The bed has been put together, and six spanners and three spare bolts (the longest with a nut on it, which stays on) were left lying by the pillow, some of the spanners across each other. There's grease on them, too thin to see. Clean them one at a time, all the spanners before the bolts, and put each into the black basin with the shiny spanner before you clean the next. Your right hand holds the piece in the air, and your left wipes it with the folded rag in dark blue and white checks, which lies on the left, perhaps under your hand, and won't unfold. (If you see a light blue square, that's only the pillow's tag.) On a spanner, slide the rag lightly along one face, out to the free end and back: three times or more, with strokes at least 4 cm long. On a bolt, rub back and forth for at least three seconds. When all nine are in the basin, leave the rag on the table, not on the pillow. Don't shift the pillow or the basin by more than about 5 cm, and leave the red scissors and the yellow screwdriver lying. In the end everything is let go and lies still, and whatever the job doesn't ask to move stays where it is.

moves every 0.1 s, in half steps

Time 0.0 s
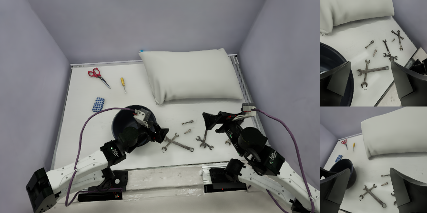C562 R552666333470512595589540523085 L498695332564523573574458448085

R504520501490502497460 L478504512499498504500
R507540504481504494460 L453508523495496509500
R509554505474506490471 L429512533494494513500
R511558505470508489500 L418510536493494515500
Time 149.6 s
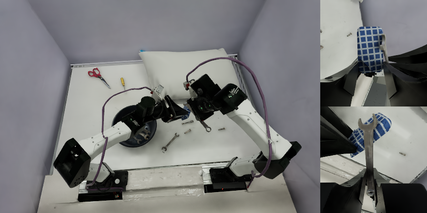C562 R538679334480593532583499556014 L525686340587529541535407492051

R499500504 L543470421504520493490
R496498505 L538468422504520493490
R496498505 L536468423504520493490
R496498505 L529468431503518490490
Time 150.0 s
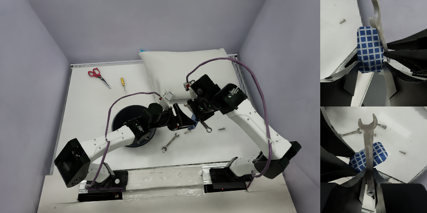C562 R539680333481593531583499556014 L532687329590530531535407488051

R493496508 L526466435503518490490
R490496512505500506490 L511462470503508489490
R488494513505500506490 L499458498504502487490
R491496508503500505490 L475462541503488489490
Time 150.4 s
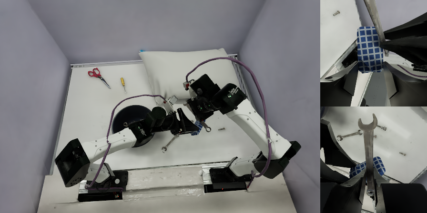C562 R538679335479592532583499556014 L534686324592529527533407486051

L458468569503480490490
L451468586503474490490
R509500492 L444468590502472492490
R515504486493502494490 L440466595505468491490
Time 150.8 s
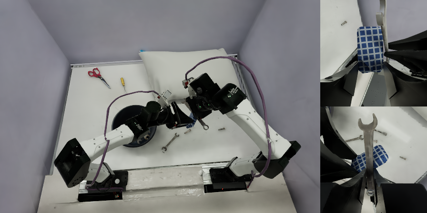C562 R536679336477591534583500556014 L528686334589529534534407489051

R517504486493502494490 L439464592505468491490
R511500493 L446468576504472493490
R504498499 L452470563502476492490
L477468529502486492490
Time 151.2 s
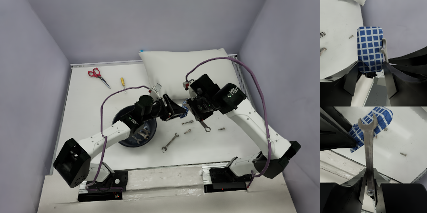C562 R538679334479593531583500556014 L522686345585529545535407493051

L498468499504496493490
L521468465504506493490
L536468442504514493490
L545468426502518492490
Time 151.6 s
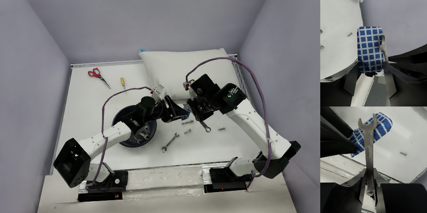C562 R538679334479593531583500556014 L525686340587529541535407491051

R499496504 L545468422502520492490
R499496504 L540468424503520490490
R499498504 L535468425503518490490
R499498504 L531466432503516490490
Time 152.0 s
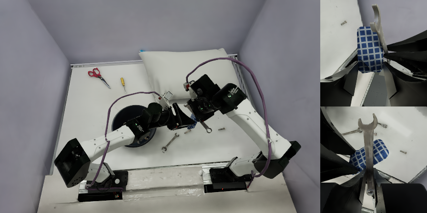C562 R539680333481594530583499556014 L531687330590530532535407488051

R493496510505500504490 L530464428501520490490
R490496512507500504490 L513462464502510488490
R488496513507500504490 L496460499502502486490
R494498505 L472466546501486490490
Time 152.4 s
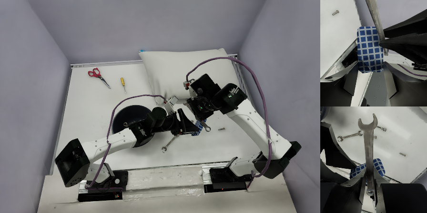C562 R538679335479592533583499556014 L535686324592529526533407485051

L457468575500478492490
R502502494 L449470585500474492490
R505504489 L444470588500472492490
R508506486493498496490 L441468591502468492490
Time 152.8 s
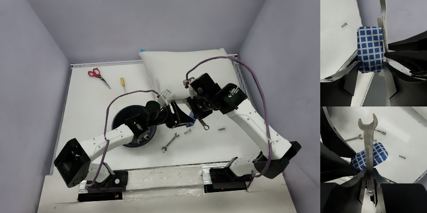C562 R537679336478591535583499555014 L528686335589528535534407488051

R510506486493498496490 L440468586502468492490
R507504492 L446470574502472492490
R502502494 L450470562502476494490
L475472526502488494490
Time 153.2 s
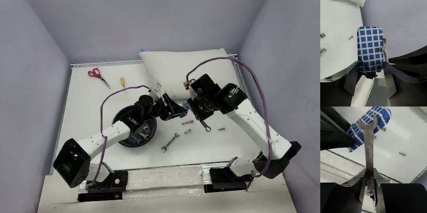C562 R538679335480592533583499555014 L522686345585528545535407491051

L499472496502498494490
L522472461500508494490
L537472438500514494490
L545472426500518494490
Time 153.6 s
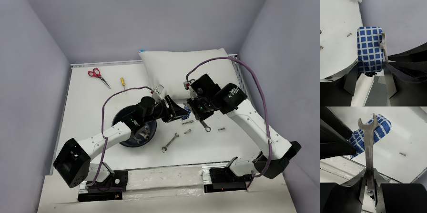C562 R538679335479592532583499556014 L525686340587528540535407490051

L542474423500518494490
L537472426500518492490
L535472427500518492490
L531470432500518492490
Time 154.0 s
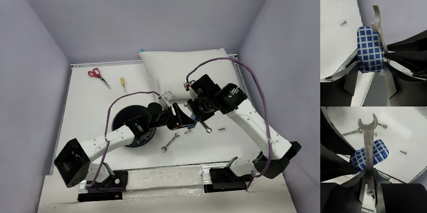C562 R539679333480593530583500556014 L531687330590530532535407487051

R493498510 L530466428501520490490
R492498512505502504490 L513464464502510488490
R490498514505502504490 L497462497502502488490
R496500507 L474466544501488490490
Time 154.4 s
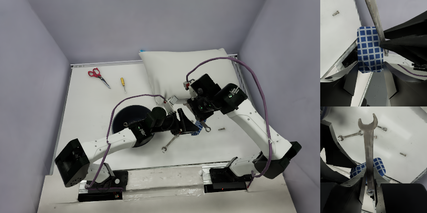C562 R538679334479592532583500556014 L535686323592529526533407484051

L457470573500478492490
R502502499 L451470586500474492490
R509506492497502495490 L446472588500470492490
R512508487493502494490 L441470593502468492490
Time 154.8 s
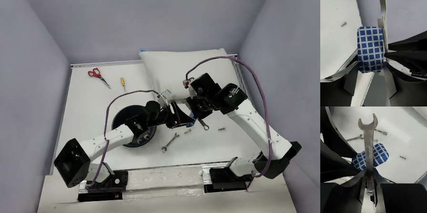C562 R537678336477591534583500556014 L528686335589528535534407488051

R512508487493500494490 L440470588502468492490
R509506492495500494490 L444472575500472494490
R503504497 L450472562500476494490
L477472527500488494490
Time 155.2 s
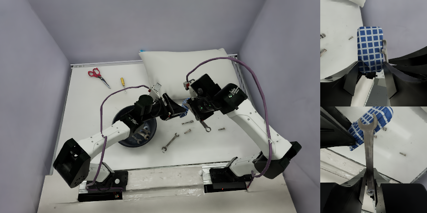C562 R538679334479592532583499556014 L521686346585528545535407492051

L500474494500498494490
L525474459500508494490
L537474438500514494490
L545474426500518494490
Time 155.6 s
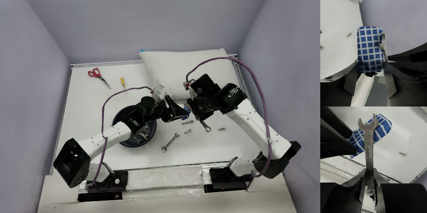C562 R538679335480593532583499556014 L525686340587528541535407490051

L542472423500518492490
L540472422500520492490
L538470424500520492490
L532468428501518490490
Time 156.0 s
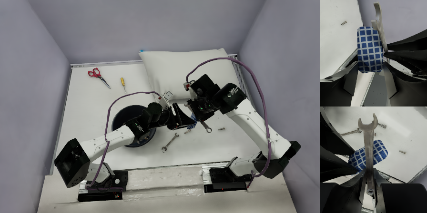C562 R539680334481593530583499556014 L531687331589530533535407488051

R493496508505500506490 L530466428502520488490
R490494512507500506490 L518478453502514488490
R488494513507500506490 L511488472502510486490
R489496507505500506490 L501502490502504488490
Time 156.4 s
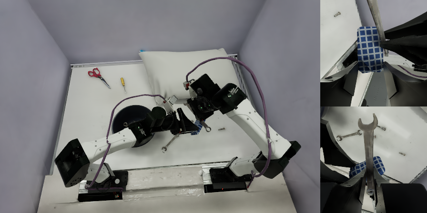C562 R538679335480592532583499556014 L534686324592528527533407484051

L497508497501500490490
L496514499498500491490
R504502493 L494520500497500495490
R506502493 L493526502
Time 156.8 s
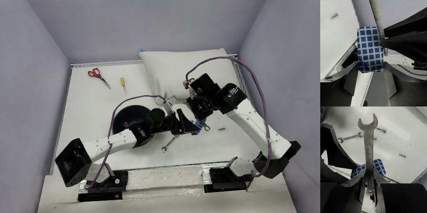C562 R537679336479592533583499556014 L535687324593524527530406482051

R506502493 L491530502
R504502493 L490534505494496500490
R504500493 L488538507493496502490
R504500493 L487538509493494502490
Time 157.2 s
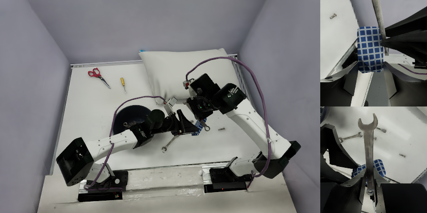C562 R538679336479592533583499556014 L535688324594523527528406481051

R504500493 L487534509491494503490
R504500493 L487528509491496503490
R504500495 L488526507491496503490
R504498495 L488526507493496504490
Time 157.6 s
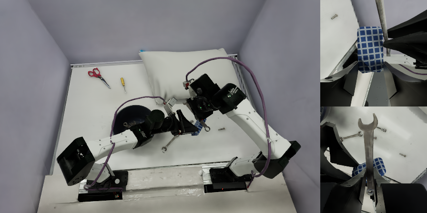C562 R538679335479592532583499556014 L535689324594522527528406481051

R503498497 L488526505493496504490
R501498498 L488524505493496504490
R500498500 L491516502493498502490
R500498500 L496506501
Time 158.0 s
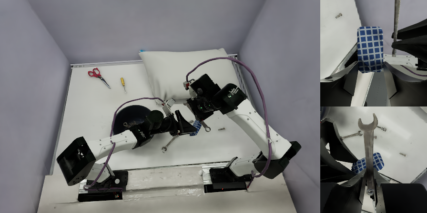C562 R538679335479592532583499556014 L534692325593525528530406484051

hold
hold
hold
L472506510500490500490
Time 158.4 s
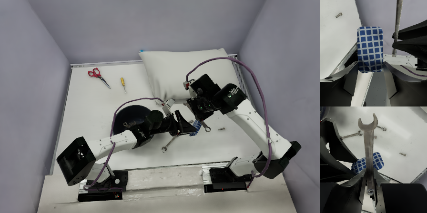C562 R538679335479592532583499556014 L533692325593525528530406485051

L446514521502482501490
L448510520502482501490
L439492528505478497490
L438480533506476493490
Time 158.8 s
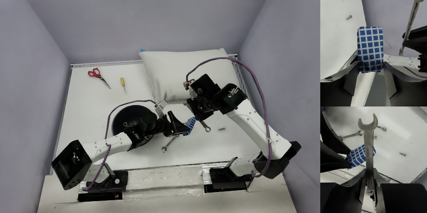C562 R538679335479592532583499556014 L525696327590527534532406489051

L419492540506470495490
L433494534505474497490
L435490535505474497490
L433488536505474497490
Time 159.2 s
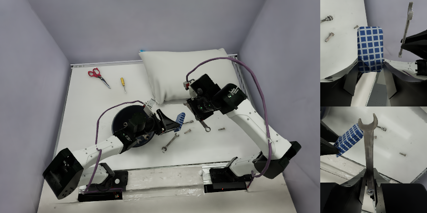C562 R538679335479592532583499556014 L514696332585525545532406492051

L416494542502470499490
L431494534502474501490
R485502502500498500490 L432498532501474502490
R472506502500496500490 L430504531499474504490
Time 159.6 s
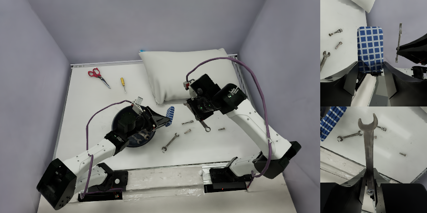C562 R538679334479592532583499556014 L503695338579523557531405494051

R459508504500494500490 L414510537497470503490
R462510509 L428508531497476503490
R444514519501496498490 L431506527497476503490
R429516522500494500490 L432508525497478503490
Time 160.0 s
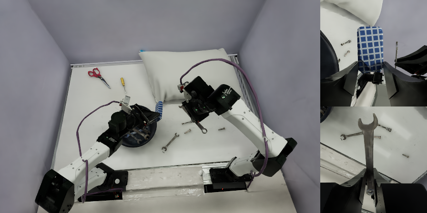C562 R532681333479593529580500560014 L491694344570522568532405499051

R411516523502492501490 L418510530496476505490
R424516523504494501490 L433508522497480503490
R424516523504494501490 L435508520497482503490
R422514524504494501490 L436512518497482503490
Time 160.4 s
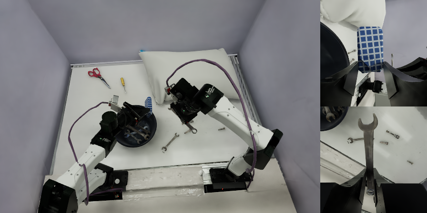C562 R521684333477594526576500565014 L479694349560522577531405503051

R408516527504492501490 L423512527496478505490
R422518524504494499490 L437508521497482503490
R420522522504494499490 L440506519497484503490
R420520522504492499490 L437506521499484504490
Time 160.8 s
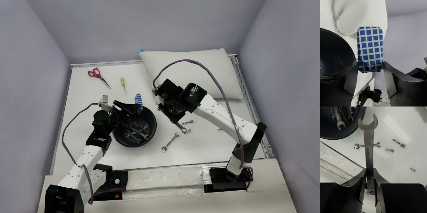C562 R510686334476594524572501570014 L468695354550523584530405509051

R410518523504490499490 L423506527499478504490
R425520521504494499490 L439504521498482506490
R428524516503492497490 L441504522498484506490
R429524514503492497490 L438504525498484506490
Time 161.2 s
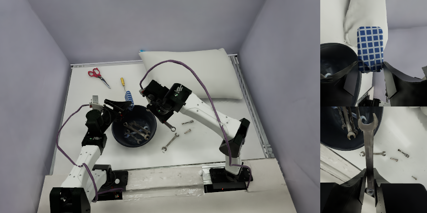C562 R499689335474594523568501573014 L458695358540523588528405512051

R415522518504490499490 L423502533500478506490
R433524515502492499490 L437494529503482505490
R438536511504490499490 L440484532507484506490
R439540509505490504490 L435474537508482507490
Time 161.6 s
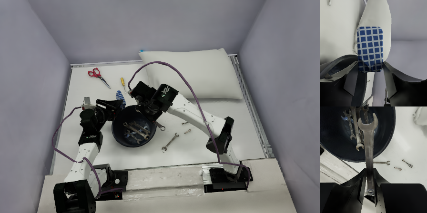C562 R487692337472593522564501577014 L446700362528528592526406521051

R424540510510486509490 L420472543508478507490
R426534517511488512490 L434464539510482507490
R424550517508486509490 L440460538512484508490
R428564518505486506490 L443460537512484508490
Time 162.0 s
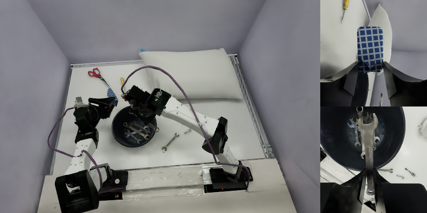C562 R478697337468592523560501580014 L435700366518529594523406525051

R425580519503484503490 L433462541512480510490
R438566517503486503490 L448464534512484510490
R450570514502488499490 L467462526512490510490
R459566511501492496490 L482462518512494508490
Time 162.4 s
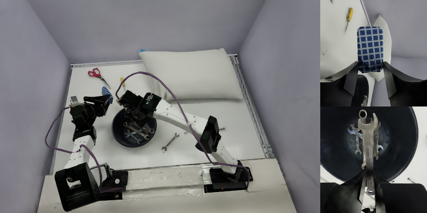C562 R472707338469593521556501583014 L430700369512528595522406525051

R464572510499494496490 L487464515510496507490
R470560508499496496490 L487464515510496507490
R477556508499496496490 L488468513508496507490
R481546507499496498490 L488472513508496507490
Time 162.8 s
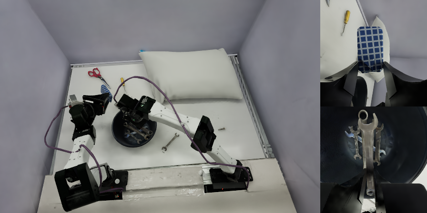C562 R470715338472594519556500583014 L429697370511526596523405523051

R483546507499496498490 L491482508505498506490
R484548506499496496490 L495494503
R486544506
R488540505 L501506498
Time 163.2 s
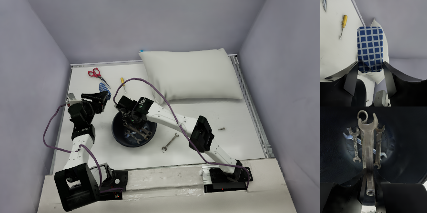C562 R469719339473595518555500583014 L428695371509524597525405521051

R488538505 L501506498
R491540503 L501506498
R493544502 L501506498
R493544502 L502506499
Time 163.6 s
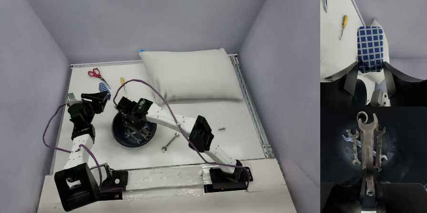C562 R469722339473595518555500583014 L428695371509524597525406521051

R493534502501498498514 L502504499
R493528502501498498512 L502504499
R496528501499498498511 L502504499
R498528499 L502504499
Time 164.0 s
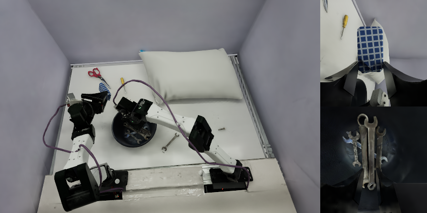C562 R468722339472594518555500583026 L428695371509524597525406521051

R500528500
R500528500
R500528500
R502526499499498496500
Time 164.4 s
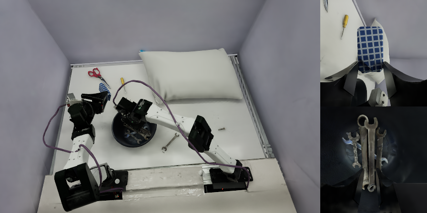C562 R468723339472594518555500583026 L428695371509524597525406521051

R502520499
R502508499
hold
R498494501
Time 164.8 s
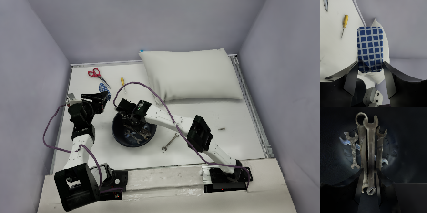C562 R468726339474595518554500584026 L428695371509524597525406521051

R498496499
R500496500
R500496500
R500496500
R501496502
R501496502
R501496502
R499496502
R511466499
R520434498
R533408493500488500500
R542384492501476504500
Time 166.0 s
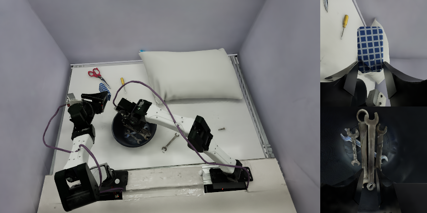C562 R469724338475595517554499584026 L428695371509524597525406521051

R557384486500460506524
R567386485500452508524
R577406486500446508517
R584430484498442506500
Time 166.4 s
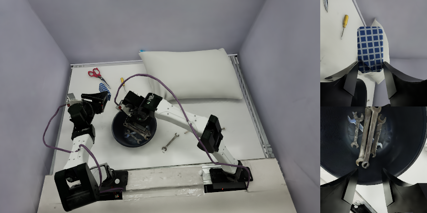C562 R478709337469594512533499594049 L428695371509524597525406521051

R586458478497440503500
R584468477496438505500
R582476477496438507500
R577476479498438512500
